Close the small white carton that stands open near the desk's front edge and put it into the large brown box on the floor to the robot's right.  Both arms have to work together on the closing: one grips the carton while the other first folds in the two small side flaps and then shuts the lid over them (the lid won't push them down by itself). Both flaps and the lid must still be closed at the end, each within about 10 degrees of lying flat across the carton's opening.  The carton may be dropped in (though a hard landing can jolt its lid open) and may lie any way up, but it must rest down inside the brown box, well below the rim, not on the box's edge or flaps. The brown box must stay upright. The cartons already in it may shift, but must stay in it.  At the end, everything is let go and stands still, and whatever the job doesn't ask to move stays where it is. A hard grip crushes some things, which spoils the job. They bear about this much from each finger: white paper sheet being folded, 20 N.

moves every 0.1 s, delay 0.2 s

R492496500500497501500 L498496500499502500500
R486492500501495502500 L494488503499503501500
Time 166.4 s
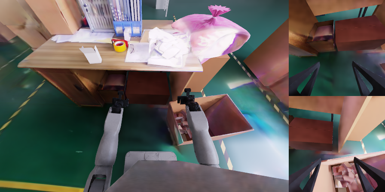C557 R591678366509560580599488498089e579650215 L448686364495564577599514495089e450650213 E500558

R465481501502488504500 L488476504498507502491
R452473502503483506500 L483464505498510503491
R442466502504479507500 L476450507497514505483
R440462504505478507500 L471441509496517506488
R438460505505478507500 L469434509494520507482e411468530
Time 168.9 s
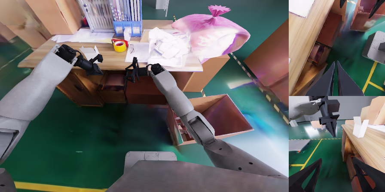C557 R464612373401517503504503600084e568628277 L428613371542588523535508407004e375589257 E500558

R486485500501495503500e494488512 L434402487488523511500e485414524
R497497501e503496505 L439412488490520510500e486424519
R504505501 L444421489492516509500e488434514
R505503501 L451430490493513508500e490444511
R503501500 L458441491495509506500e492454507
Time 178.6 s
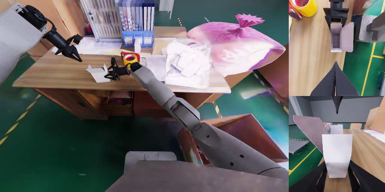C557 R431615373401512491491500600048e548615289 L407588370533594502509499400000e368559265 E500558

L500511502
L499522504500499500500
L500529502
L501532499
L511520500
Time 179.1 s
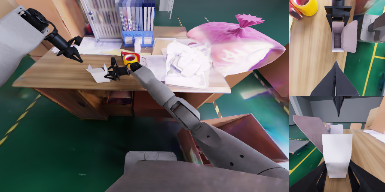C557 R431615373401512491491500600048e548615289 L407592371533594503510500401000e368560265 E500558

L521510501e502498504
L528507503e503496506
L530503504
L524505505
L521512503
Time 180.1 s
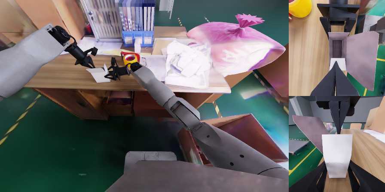C557 R431615373401512491491500600048e548615289 L419605372533594503510499401000e370562268 E500558

L514477501
L526469502
L534462505e507484515
L541473507e509486518
L546483507
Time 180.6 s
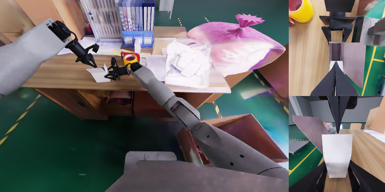C557 R431615373401512491491500600048e548615289 L424599372533594502511498401000e371561270 E500558

L539496505
L530510502
L514520500
L504523499
L491518497
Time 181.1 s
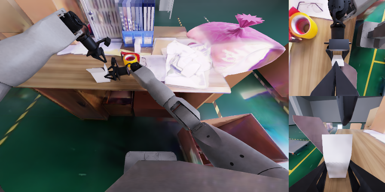C557 R431615373401512491491500600048e548615289 L441594374533594503509500400000e375558276 E500558

L482510497
L476508497e491495489
L475510498e491495488
L480511498
L485508500
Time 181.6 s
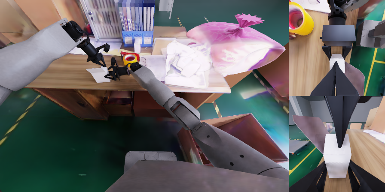C557 R431615373401512491491500600048e548615289 L436602373534594502509498400000e374560274 E500558

L492508500
L495507500
L498504500
L499502500
L496485499
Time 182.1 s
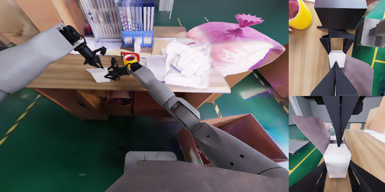C557 R431615373401512491491500600048e548615289 L431605373534594502510499400000e372560272 E500558

L493470498
L487459490
L484450487
L482464477
L481480471
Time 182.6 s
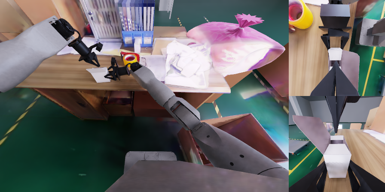C557 R431615373401512491491500600048e548615289 L428596370534594501509498400000e370557270 E500558

L488494479
L494500491
hold
L503501500
L503501500
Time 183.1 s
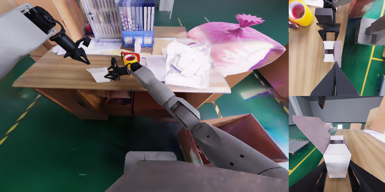C557 R431615373401512491491500600048e548615289 L421587362533594503510500401000e365553261 E500558

L502501500
hold
hold
hold
hold
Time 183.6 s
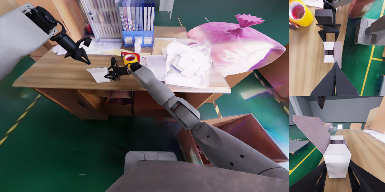C557 R431615373401512491491500600048e548615289 L422587363533594503510500401000e365554261 E500558

L504502485
L507504470
L508515472
L503526485
L500525502
L500521509
L500508521
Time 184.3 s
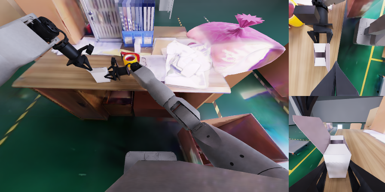C557 R431615373401512491491500600048e548615289 L425594354533594503510499401000e363554256 E500558

L497500530
L497499533
L498501533
L499507529
L499511526
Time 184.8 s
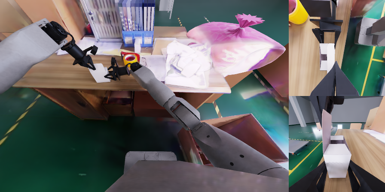C557 R431615373401512491491500600048e548615289 L424598365534594502511498401000e367557263 E500558

L499513519
L499513513
L499512507
L498510504
L499504502e499495500
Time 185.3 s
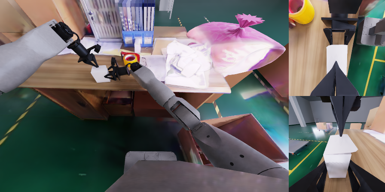C557 R431615373401512491491500600048e548615289 L424603374534594502510498401000e371558271 E500558

Le499494500
L494491500
L490481497
L476470494
L462462492
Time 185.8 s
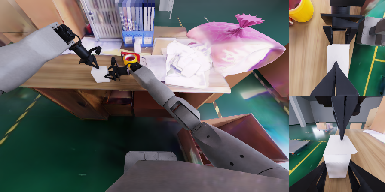C557 R431615373401512491491500600048e548615289 L424605374533594501510497401000e371557271 E500558

L470472496
L484487500
L497497501
L502502499
L502501500
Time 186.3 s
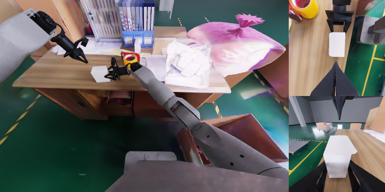C557 R431615373401512491491500600048e548615289 L413593372534594503512499401000e368554266 E500558

hold
hold
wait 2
R502494500 L490495495
R505487500 L481491490
R513471500 L460481479
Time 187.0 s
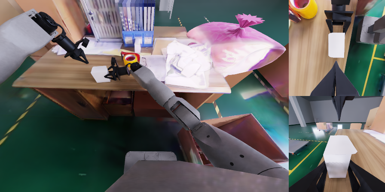C557 R431615373401512491491500600048e549615289 L413593372534594503510499401000e368553266 E500558

R521459501 L443473472
R529452501e532496510 L447473476
R533453500e534495510 L459479484502498500500
R527468501 L481491492
R517481500 L495496497
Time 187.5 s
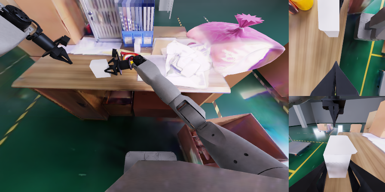C557 R439599371401512490490500599048e556615291 L395585362534594502510499401000e363551256 E500558

R508494501
R501499499
hold
hold
hold
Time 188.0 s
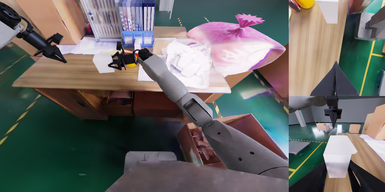C557 R446591372401513492491499600048e564614292 L392583361534594503510500401000e362551254 E500558

R508500493
R517500488
R539501476
R559506471
R572508466
R573510464500501498500
R569510462500500497500
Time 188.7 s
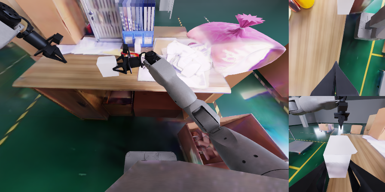C557 R459589360401512490489499599048e576621286 L392583361534594503510500401000e362551254 E500558

R544508475
R546508476500501497500
R553509473501501496500
R542505475
R549514481500501496500
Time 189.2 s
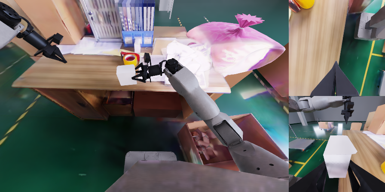C557 R484592345402515490490499599048e599627272 L392583361534594503510500401000e362551254 E500558

R533511488500501497500e525502479
R538510478500499496500e531500474
R530510487500500496500
R540512480501499496500
R532511488501501497500
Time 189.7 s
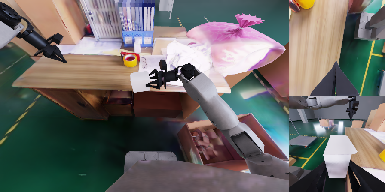C557 R503595335403520489489499599048e615627260 L392583361534594503510500401000e362551254 E500558

R541513482501500495500
R531513488500500495500
R539515482501499494500
R532512488501500495500
R542517484501499494500
